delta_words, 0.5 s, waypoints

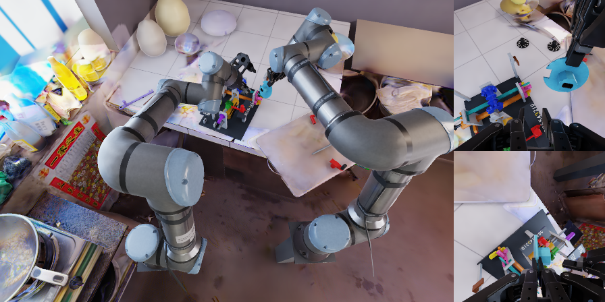R 170 792 740, -41 91 -6, -80 -39 -46, 5. L 65 817 742, 43 81 39, 58 8 -81, 30. Camera 1068, -2 89 47, 100 2 0

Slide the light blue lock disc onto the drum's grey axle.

R right 0 close 5 L right 53 up 36 near 29 tipaway 3 cw 10 close 1
